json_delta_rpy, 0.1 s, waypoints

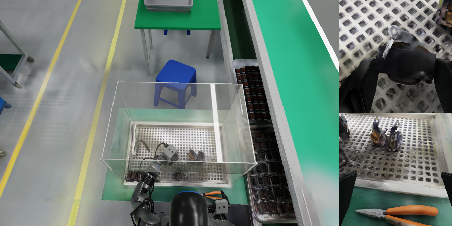R 158 -139 128, 94 15 -32, 15 -99 -2, 82. L 370 52 54, 52 -51 -68, -69 -72 1, 47. Camera 5 59 1163, 50 2 -87, 3 -100 -1

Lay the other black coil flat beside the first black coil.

{"right": {"position": {"x": 0.0, "y": -0.1, "z": 0.0}}, "left": {"position": {"x": -4.1, "y": 3.9, "z": 0.0}, "rotation": {"roll": -0.5, "pitch": -1.9, "yaw": 2.7}, "grip": 0.42}}
